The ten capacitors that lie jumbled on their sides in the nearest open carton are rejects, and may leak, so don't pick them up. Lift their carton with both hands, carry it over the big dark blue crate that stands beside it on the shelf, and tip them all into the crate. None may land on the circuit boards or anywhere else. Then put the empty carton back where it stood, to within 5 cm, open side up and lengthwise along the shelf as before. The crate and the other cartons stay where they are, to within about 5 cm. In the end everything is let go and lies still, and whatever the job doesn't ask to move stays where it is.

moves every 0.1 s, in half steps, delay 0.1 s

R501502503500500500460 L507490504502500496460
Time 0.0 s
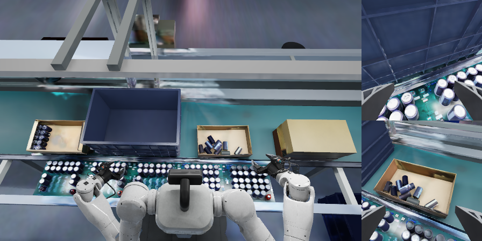C557 R600755352470556578594501535090e590725229 L399787358535558574591499458090e427769253

R503502504498502499460 L513482505503500495460
R502502505498502499470 L518476508504502493469e485482482
R500502504498500499489 L518476508504502493487e479476475
R500502504 L515486501500502496500
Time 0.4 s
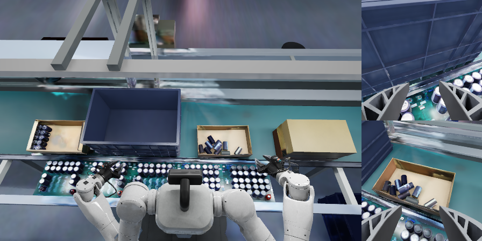C557 R601755352471556577594501534048e591725230 L402783360537554575590496457048e426768253

R501502503 L514484503502502496500
R503502504 L517478507503502495500e485482482
R503502504497502501500 L518476508504502493500e480476478
R503502504 L520482502500502496500
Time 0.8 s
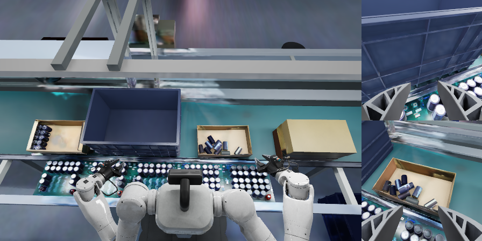C557 R600756353471557577594501535046e592725230 L405779361540551576590494456046e424766250

R503502504 L519480503501502494500
R503502504 L517476507504502493500
R503502504 L516476509505500496500e489488492
L517478507505500496500e489484487
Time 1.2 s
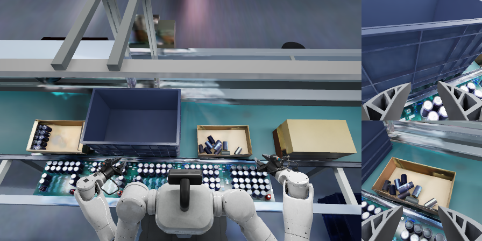C557 R601756354471557577594501534046e592725231 L408774363543548576589490456046e422764249

R503502504498502499500 L519484503500502496500
R503502504 L518480505501502494500
L518476508503502495500
R500500504 L516476509503502495500
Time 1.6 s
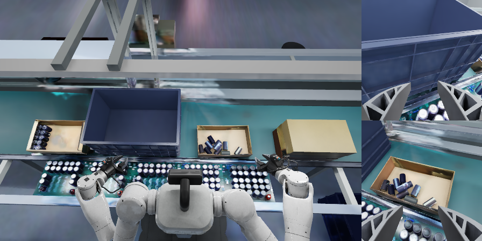C557 R601756354472558576594501533046e593725231 L412770364546545577588487455046e421763248

R500500504 L518476510503502495500e491494500
R501502503497502501500 L518476508503502495500e490494497
R501502503 L519478506502502496500
R501502503 L515480506502502496500
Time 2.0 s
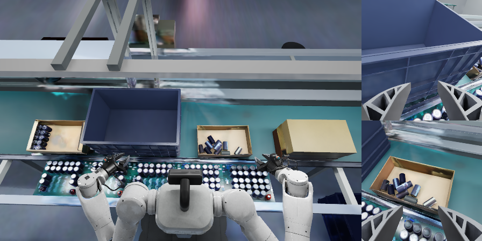C557 R601757355473559576594502533046e594725232 L415766365548542577587485454046e420763249

R501500503 L516478509502502496500
R501502503 L517478511502500496500
R503502504 L518478512504500497500
R503502504 L518478512503502495500e489496503
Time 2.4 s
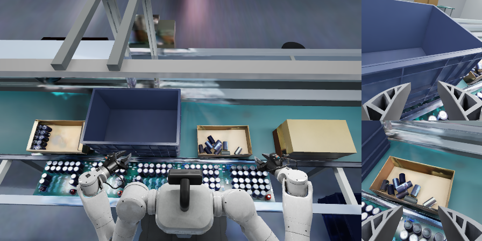C557 R601757355473559576594502533046e594725232 L419762367550540577587483453046e419763250

R503502504 L518478512e486494501
R503502504498502499500 L519480511501502498500
R503502504 L519478511502502496500
L518480510
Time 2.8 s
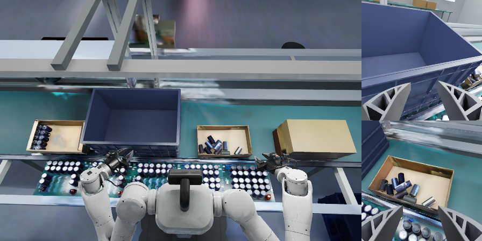C557 R602757356473560576595502532046e595725233 L422757369551537577586481452046e417763252

R499500502 L517482514502500496500e486494504
R501502503 L518482517e479492505
R501502503497500501500 L519486515
R501502503 L519484515500502500500
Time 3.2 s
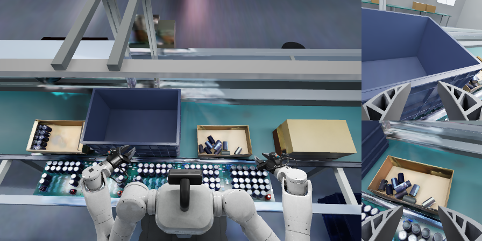C557 R601757356473560575595502532046e595725233 L425754372552535578585480452046e415763253

R503502504 L520480518501502498500
R504502505 L519480520e474492513
R503502504 L519480520502502496500e470488509
R504502502498502499500 L516488513
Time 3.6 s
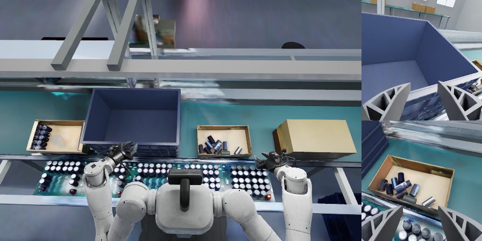C557 R601758357473560575595502532046e596725234 L429750376553534578585478452046e411764257

R503504506 L514490517
R503506511497502501500 L514490524
R502508513496502500500 L518490526e466484516
R505506512496502500500 L516490525498500499500e461476513
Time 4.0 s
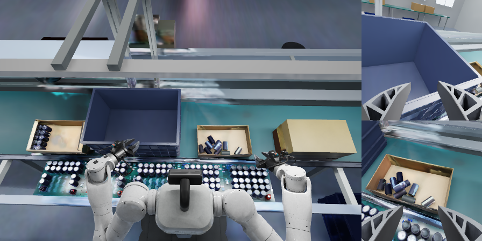C557 R602759359474562574595502531046e598725236 L432748380553534578585478451046e408764261

R503506511496502500500 L515498522
R505508512 L514494524
R502508513496502500500 L513490526e471488523
R503506511e513482509 L513492523e466478516
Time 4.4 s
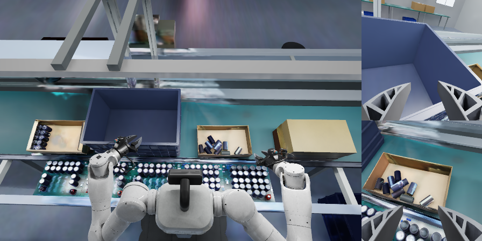C557 R603760361476564573596503529046e600724238 L435746385553535577585477452046e402762265

R503504511498502499500e511478508 L514500519496502503500
R507508508496504498500 L519502520
R505508512 L520496522497500501500
R505508512496502500500 L521496520e468476521
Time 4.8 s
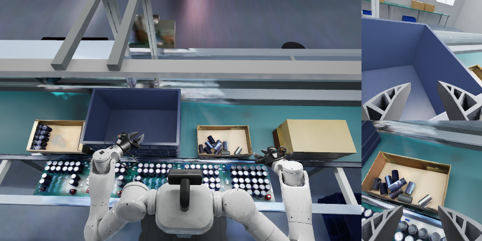C557 R603761363477566572596503528046e603722240 L438746389553537576585477452046e398759269

R505508512 L520494522499500502500e461464517
R504506514496502500500 L519506520494500506500
R505506512e513478514 L521502520
R503504511498502499500e512476511 L519496520e471472520
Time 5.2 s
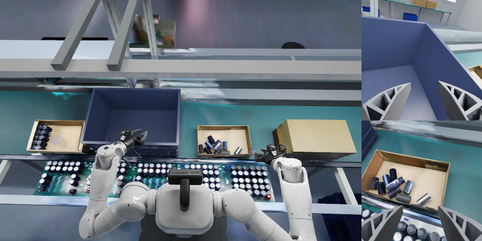C557 R604762366478568570596504526046e605721243 L442746394552539576585477453046e392755274

R505508507496502498500 L519496515497500501500e465460517
R504508509496502500500 L522506510493500505500
R505508512496504500500 L529502509495500504500
R505508512 L531496510498500504500e469460527
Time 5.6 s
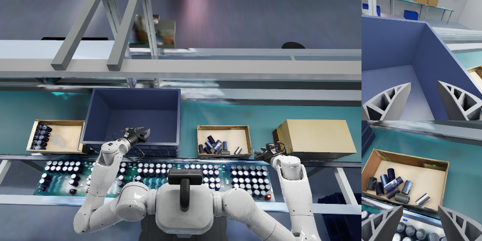C557 R604764368480569569597504525046e607718246 L446746397551541575586477455046e387750279

R503506511496502498500e512480516 L531494510498500504500e460442526
R505508512e514476517 L527504508494500506500
R505508512496500500500 L529502509494500506500
R506508510 L526496510e474446531
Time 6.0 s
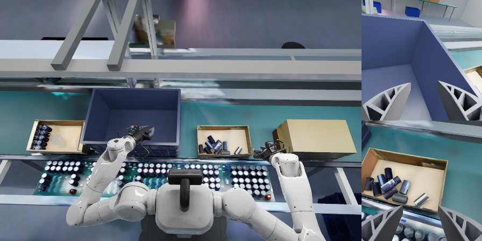C557 R605765370481571568597504523046e610716249 L451746399549545575587477456046e382742284

R506506510496502498500 L526494507498500504500e474438531
R506508510 L526504503493500508500
R503508511497502501500 L530500503496500507500
R505508512496504500500e509482516 L529496505496500507500
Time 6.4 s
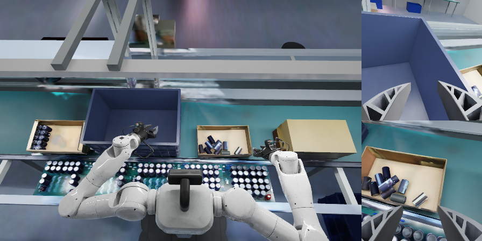C557 R605766372482573566597504522046e611715252 L457745401547548574588478458046e377729291

R505508512e511478517 L529498505496500507500
R505508512496502498500 L526496507498498508500
R506508510 L519498506496498511500
R503506511498502499500 L524514497492502514500
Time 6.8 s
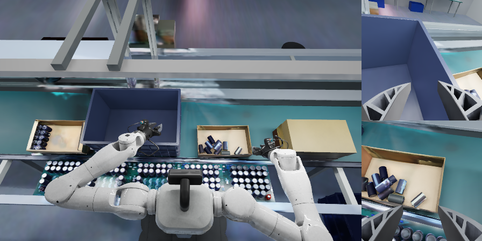C557 R606768375484574565598504520046e613713255 L463743403545550574589478460046e375702299

R504508509496502500500 L526514498493500508500
R504510509 L527506501494498506500
R505508512498502499500e506486517 L529506502493498508500
R505510512498504499500e506484517 L529504502494498506500
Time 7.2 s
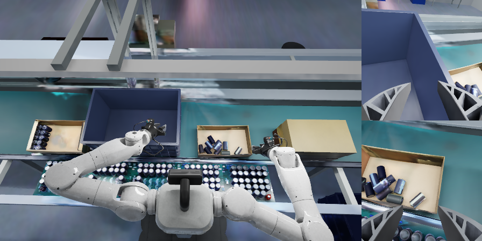C557 R607769377484575564598504519046e615713258 L468744403542555572590481462046e381685307

R505508512496502498500 L529504502494500506500
R506508510 L529502502494498506500
R505508512496502500500 L529500505494498506500
R506508510 L529502502494500506500
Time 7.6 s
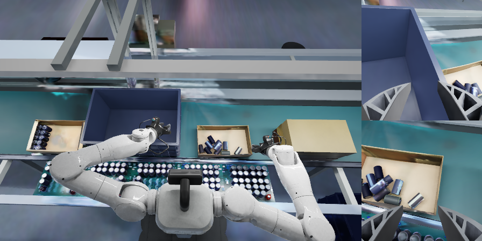C557 R607771379486577562598504518046e616711261 L474745403539560570592483464046e387676314

R503508511 L526502503494498506500
R506508510498502499500 L527502501494498506500
R506510510496504498500 L530500503497498505500
R504510509e506488519 L530500503497498505500
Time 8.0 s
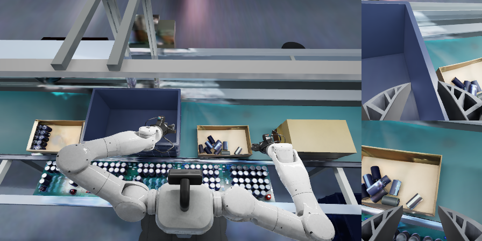C557 R608772381487578561599504517046e617711264 L480745403535564568593485466046e394670320

R503510511497502501500e504486518 L530502500494498506500
R506510510 L530500500494498506500
R506508510496502498500 L531500501494498506500
R506508510 L529502502495498504500
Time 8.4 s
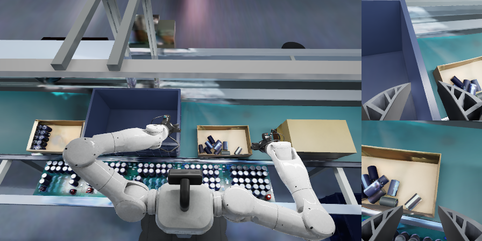C557 R608774383488579560599504515046e618710267 L485745403531568566594488468046e401666325

R503508511 L529502502495498504500
R506510510498502499500 L529504502495498504500
R506510510496504500500 L530504503495498504500
R504510509 L529506502494496506500
